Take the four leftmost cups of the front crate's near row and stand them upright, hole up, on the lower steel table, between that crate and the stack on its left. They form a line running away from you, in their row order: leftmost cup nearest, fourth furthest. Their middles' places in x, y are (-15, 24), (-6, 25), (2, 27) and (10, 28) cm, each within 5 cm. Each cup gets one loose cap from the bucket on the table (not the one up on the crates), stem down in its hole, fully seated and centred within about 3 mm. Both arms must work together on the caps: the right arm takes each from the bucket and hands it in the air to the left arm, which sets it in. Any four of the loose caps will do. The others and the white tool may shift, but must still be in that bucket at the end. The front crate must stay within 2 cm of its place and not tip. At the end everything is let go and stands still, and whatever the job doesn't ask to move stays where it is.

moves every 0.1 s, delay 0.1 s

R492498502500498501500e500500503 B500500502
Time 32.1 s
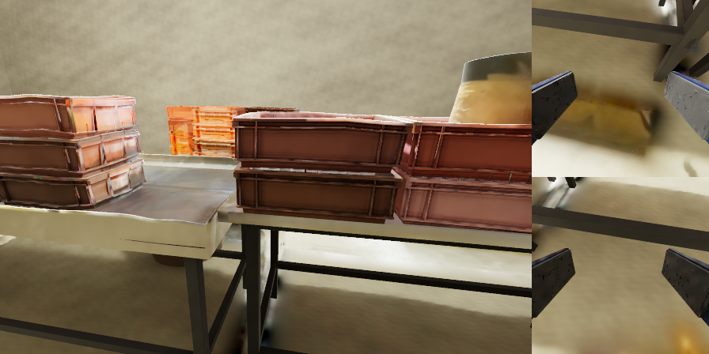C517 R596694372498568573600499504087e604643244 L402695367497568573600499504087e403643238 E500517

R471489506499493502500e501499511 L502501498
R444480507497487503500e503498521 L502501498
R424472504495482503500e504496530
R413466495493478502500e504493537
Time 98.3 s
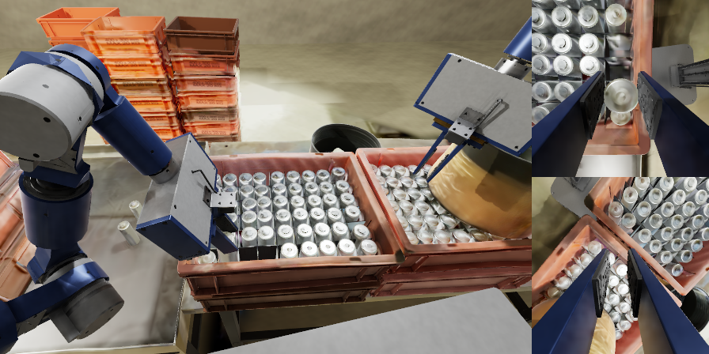C545 R570580330475596489429489570016e644530302 L484598307535594503506500400030e428588289 E488546

L500486500e496485507
L500485500e495484507
L500485501
L500490500
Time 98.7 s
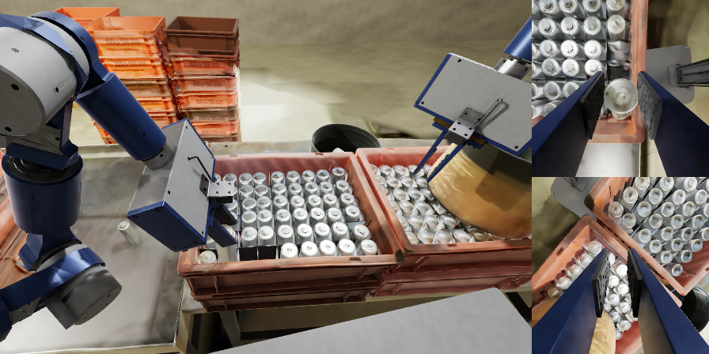C545 R570580330475596489429489570016e644530302 L484592307535594502506500400030e428583291 E488546

L500490500
L500488500
L500486500e497485505
L500485500e497484505
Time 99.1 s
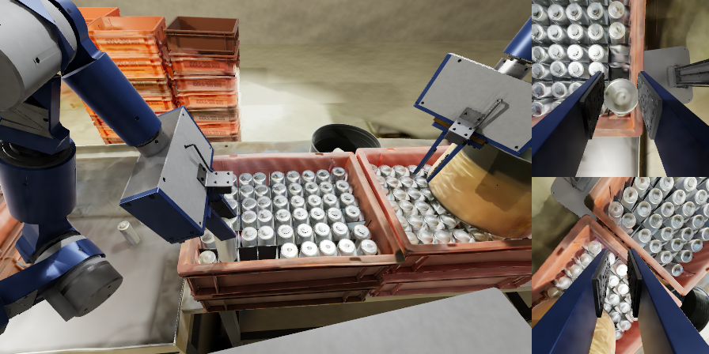C545 R570580330475596489429489570016e644530302 L484588307535594502506500400030e429578292 E488546

L500485501
L501485500
L500485500
L500486500
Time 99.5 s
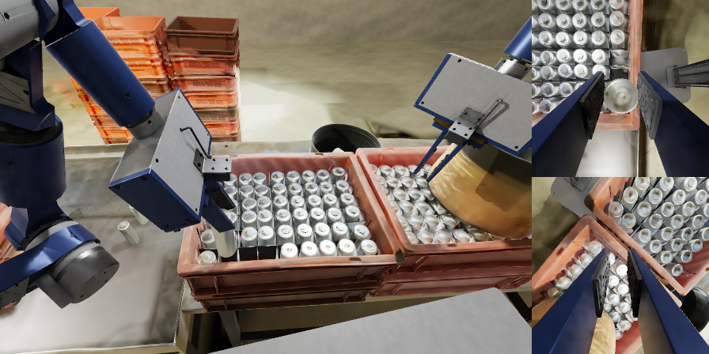C545 R570580330475596489429489570016e644530302 L484582307535594502506500400030e429573294 E488546

L500491500
L500497500
hold
hold
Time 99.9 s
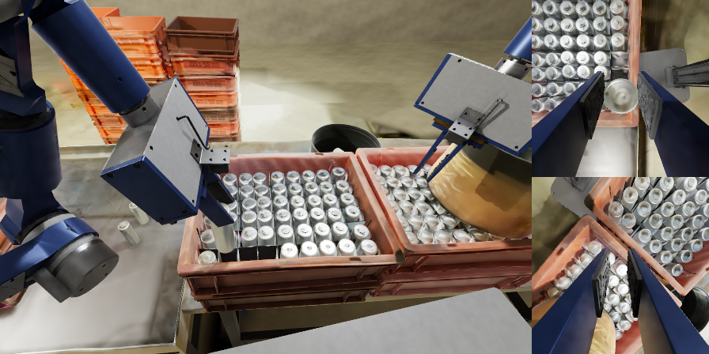C545 R570580330475596489429489570016e644530302 L484579307535593503506500400030e429570294 E488546

hold
L494498507499495498500e495501501
L476494524498483492500e482508503
L453490541497469487500e467515503
L434488549497460483500e457518502
L423488547498457482500e455519499
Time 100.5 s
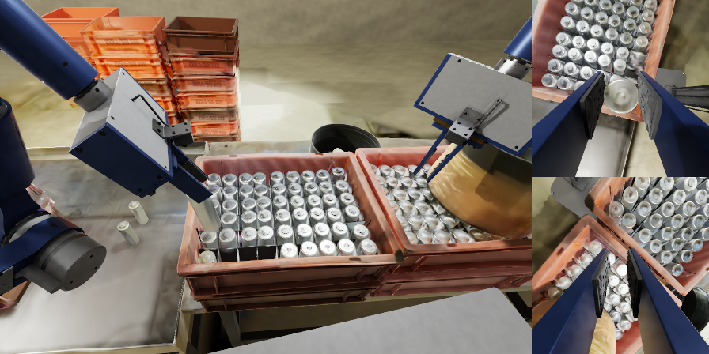C545 R570580330475596489429489570016e644530302 L470575320547588513538493408030e421574295 E488546

L428491536498463485500e462515497
L452495520499477491500e476508497
L480498507499491497500e490503499
L496500501
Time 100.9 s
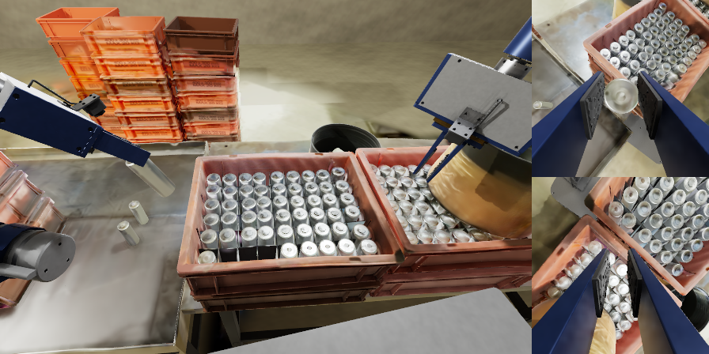C545 R570580330475596489429489570016e644530302 L445572333551579533572481434030e407579294 E488546

hold
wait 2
L498505504500499499500e497505498
L492521513499497499500e491518494
L483543523497494499500e484532487
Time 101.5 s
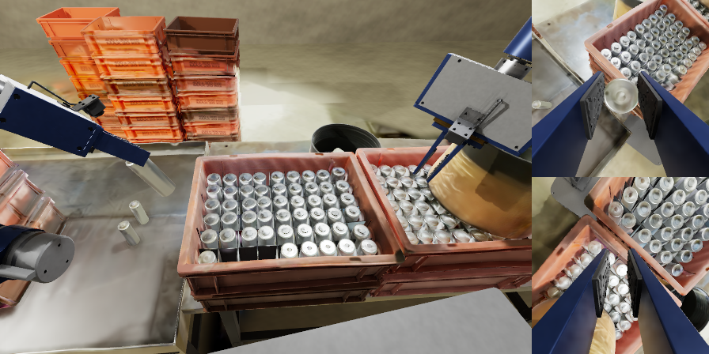C545 R570580330475596489429489570016e644530302 L445574334552579534573480435030e405582293 E488546

L472565530495492499500e477545478
L461584530495491502500e473551469
L449602525495490506500e470555459
L440613514496491511500e470553451
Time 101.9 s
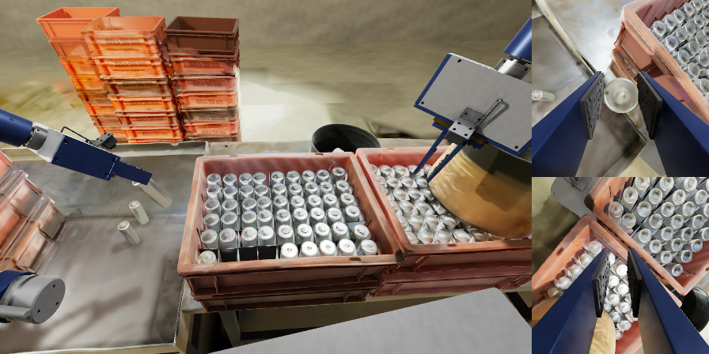C545 R570580330475596489429489570016e644530302 L431603347547581535580478445030e396600282 E488546

L434615500496493514500e472547447
L435608487495496515500e475538447
L443592478495499515500e480528453
L454569478497501513500e485519462
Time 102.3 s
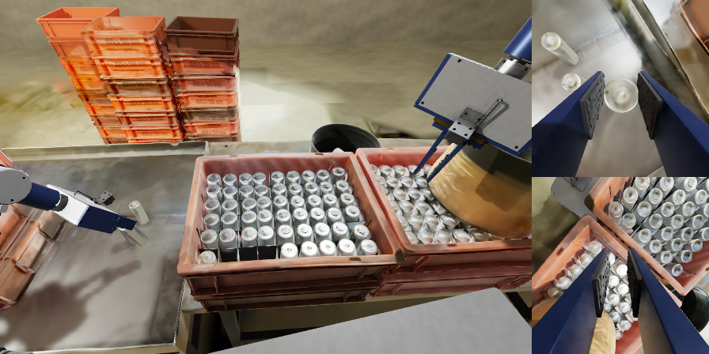C545 R570580330475596489429489570016e644530302 L404649346526591534587493452030e385618263 E488546

L473541484497501508500e492510477
L490515493499500503500e497503492
L498502499
hold
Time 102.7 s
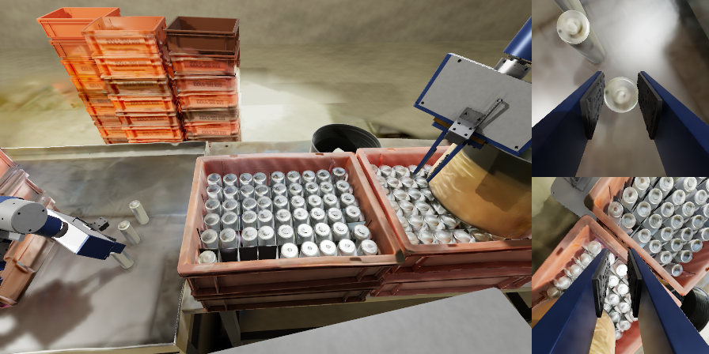C545 R570580330475596489429489570016e644530302 L394664341517594531587500452030e381622254 E488546

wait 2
L500502500
L500504500
L500504500
L500504500
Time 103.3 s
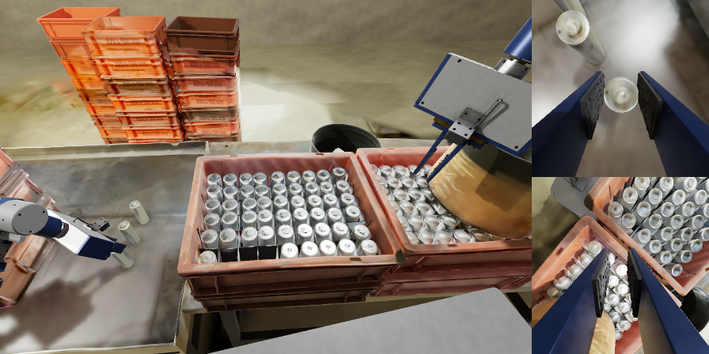C545 R570580330475596489429489570016e644530302 L394664342517593531587500451030e381623253 E488546

L500504500
L500504499
L500503500
hold
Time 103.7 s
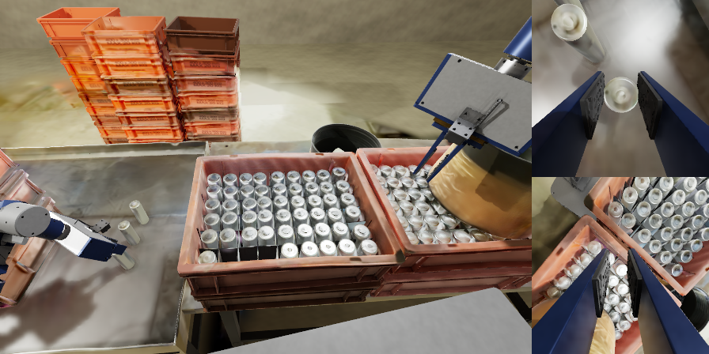C545 R570580330475596489429489570016e644530302 L394666341517593531587500452030e381623252 E488546

hold
hold
hold
L500500500500500500514
L500500500500500500507
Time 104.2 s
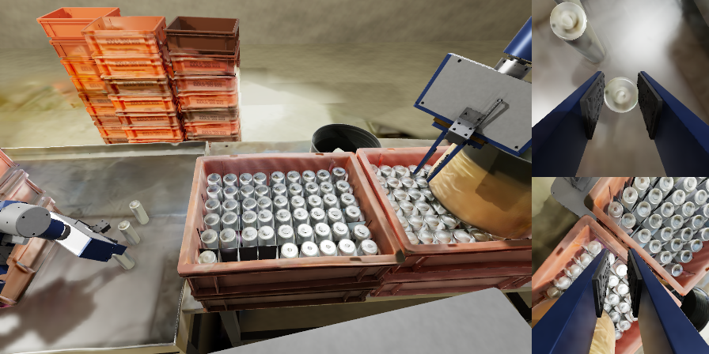C545 R570580330475596489429489570016e644530302 L394666341517593531587500452034e381623252 E488546

hold
hold
hold
hold
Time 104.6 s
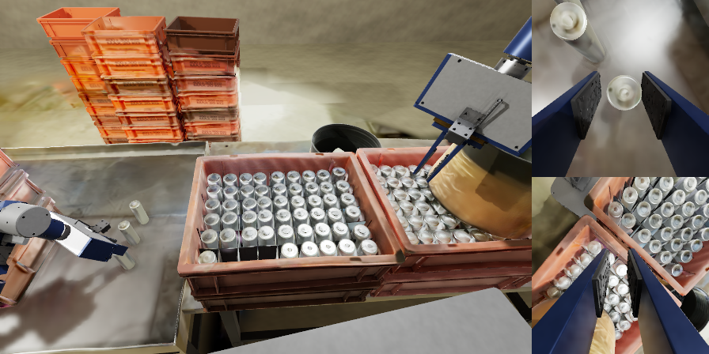C545 R570580330475596489429489570016e644530302 L394666341517593531587500452038e381623253 E488546

hold
L500494500
L501488500
L501486501
L501488501
L500493500
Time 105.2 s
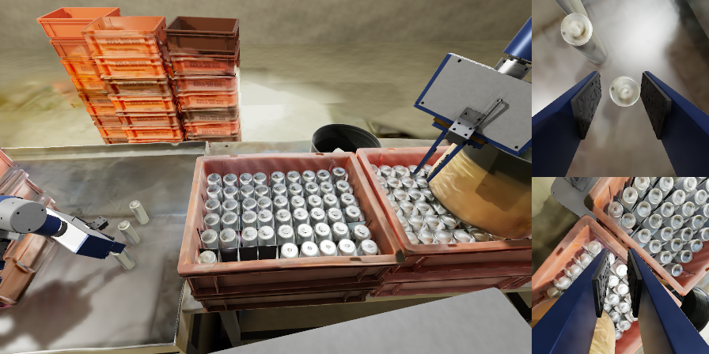C545 R570580330475596489429489570016e644530302 L394663342516594531587501451038e381622254 E488546

L500498500
hold
hold
L509492501500500498500e502498505
L533472503500501494500e509494516
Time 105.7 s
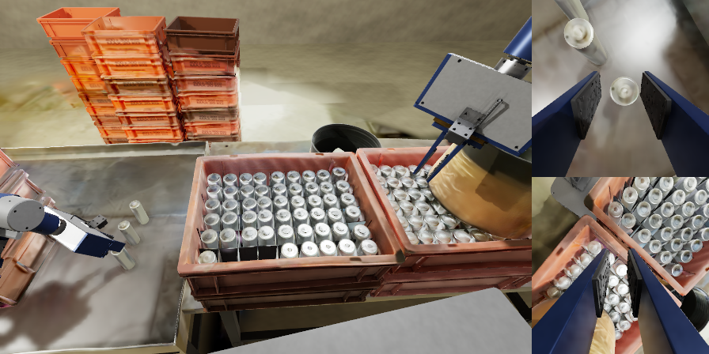C545 R570580330475596489429489570016e644530302 L395661342517593531587500452038e382621256 E488546

L559448503500504490500e519488529
L575428497500507489500e526482539
L579416487500509490500e531475544
L572414476501510493500e534469544
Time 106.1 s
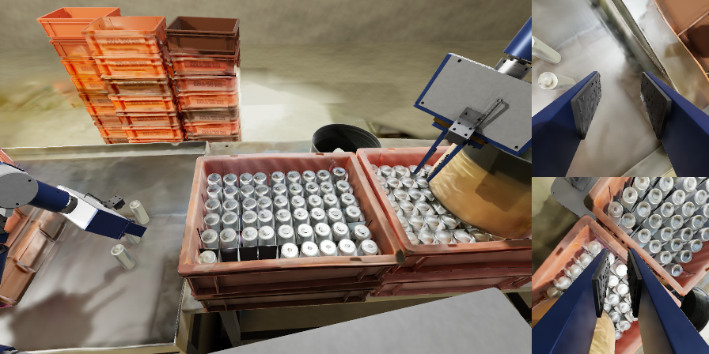C545 R570580330475596489429489570016e644530302 L421637340532590529583488446038e390616267 E488546

L559419468502511497500e534465540
L543432467503511501500e531465534
L528450473504508503500e525470525
L514473484503504502500e515482513
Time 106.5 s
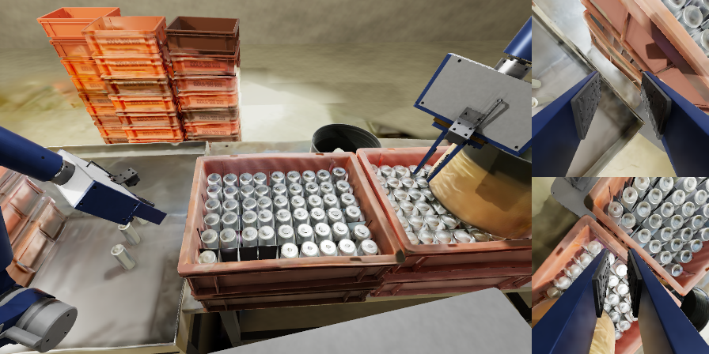C545 R570580330475596489429489570016e644530302 L443606327539589526574486435038e403603282 E488546

L505489494e506493505
L501498499
hold
hold
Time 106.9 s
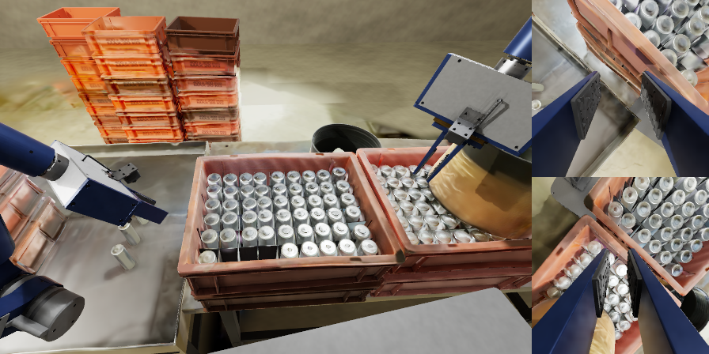C545 R570580330475596489429489570016e644530302 L446601325539588526573488432038e406599286 E488546

hold
L509498498500506502500e502494504
L533494493501520506500e508483510
L556491485502533510500e515472517
L565494475502540513500e519463519
L558499469501540514500e520461517
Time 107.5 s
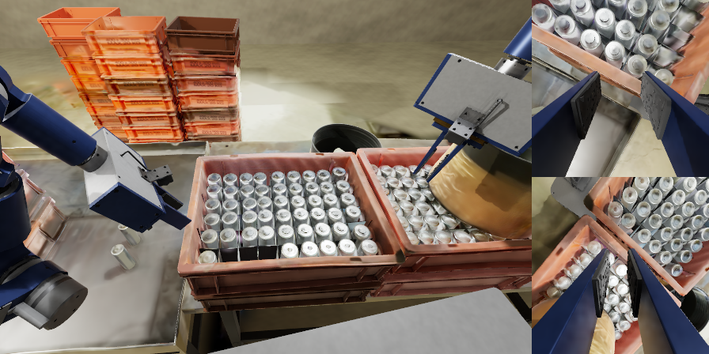C545 R570580330475596489429489570016e644530302 L463599319535592514545497411038e410591290 E488546

L542502471500532512500e517466512
L525504480500520509500e512477507
L509501492500507504500e505490503
hold
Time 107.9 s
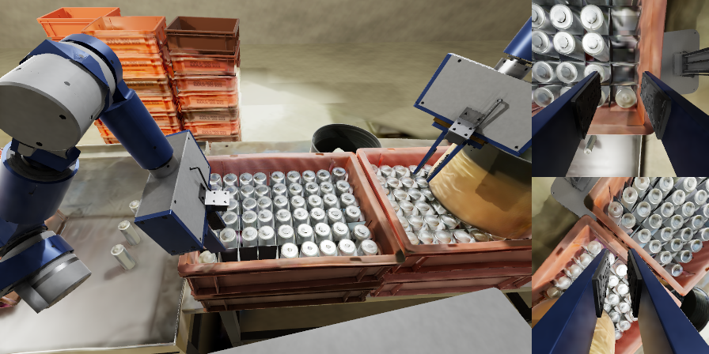C545 R570580330475596489429489570016e644530302 L478600309524597502507501400038e417579295 E488546

hold
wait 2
L500513500e496510497
L501536498e491527492
L501541496e490530490
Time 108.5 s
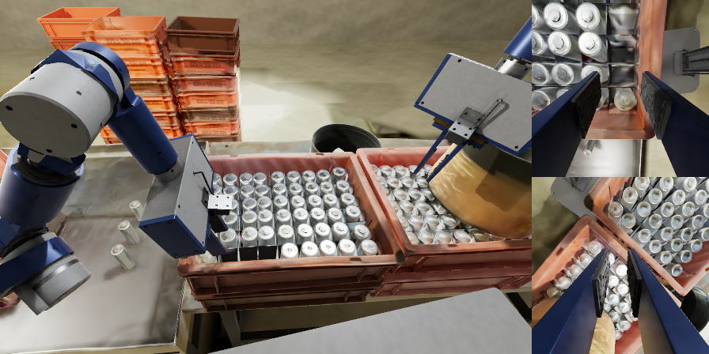C545 R570580330475596489429489570016e644530302 L479605309524597502506501400038e416581294 E488546

L501522497e494515494
L500505499
hold
hold
